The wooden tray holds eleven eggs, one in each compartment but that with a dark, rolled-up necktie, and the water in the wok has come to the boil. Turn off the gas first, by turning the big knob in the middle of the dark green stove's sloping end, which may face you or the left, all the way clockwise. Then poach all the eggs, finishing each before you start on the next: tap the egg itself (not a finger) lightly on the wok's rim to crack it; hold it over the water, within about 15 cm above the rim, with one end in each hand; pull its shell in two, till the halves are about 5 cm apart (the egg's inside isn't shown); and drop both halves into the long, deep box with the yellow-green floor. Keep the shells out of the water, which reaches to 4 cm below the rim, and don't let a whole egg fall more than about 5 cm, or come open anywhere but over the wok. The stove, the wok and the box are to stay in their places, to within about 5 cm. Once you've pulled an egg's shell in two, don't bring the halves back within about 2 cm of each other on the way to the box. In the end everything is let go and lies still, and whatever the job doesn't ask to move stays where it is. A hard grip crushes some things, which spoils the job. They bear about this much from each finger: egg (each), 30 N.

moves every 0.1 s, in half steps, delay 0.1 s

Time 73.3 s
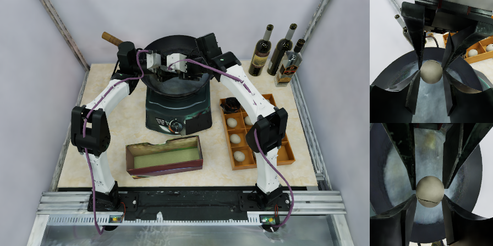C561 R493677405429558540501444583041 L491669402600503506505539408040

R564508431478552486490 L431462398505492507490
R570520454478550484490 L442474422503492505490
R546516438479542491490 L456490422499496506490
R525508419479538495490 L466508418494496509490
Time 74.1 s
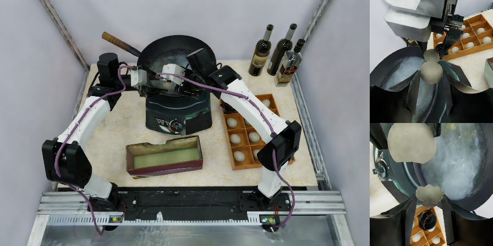C561 R496678385446569548522457587041 L480663378599509510506540409040

R525520409478538497490 L462538409489492508490
R520516422482530497490 L467528426493494507490
R520518422482530497490 L467530428493494507490
R526522427484534497490 L469538428493496507490
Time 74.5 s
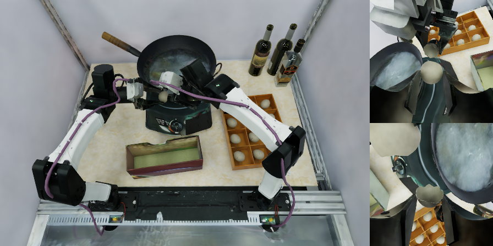C561 R496680374451573547531464588041 L477666367598513513507538408040

R525530419483536495490 L464556417489494508490
R523524431485530496490 L471546431491496507490
R523526433486530498490 L472548433493496507490
R526530437486532498490 L474554435493496505490
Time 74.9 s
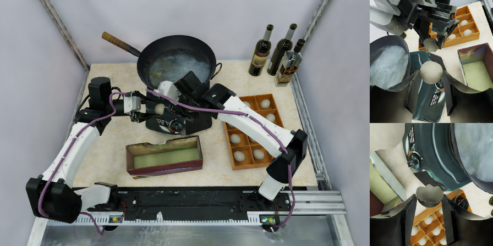C561 R495684363457578546539470587041 L474671357597518514507535407040

R528540427486532496490 L471572429491496507490
R520528440490526498490 L475558441493496505490
R521530445490526498490 L477554444495496505490
R522534449490530498490 L479560444495496505490
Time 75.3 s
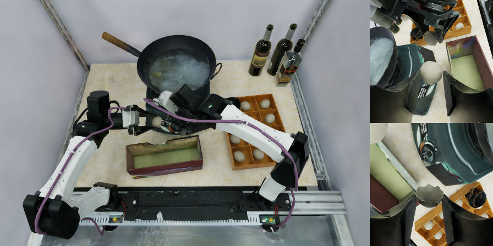C561 R495690354461581544547476585041 L471679348596521516508533406040

R523540443490530496490 L475574437491496505490
R520532451492526497490 L478564446493496503490
R519526458494524497490 L481554454493498503490
R521520469498524500490 L484548461494498501490
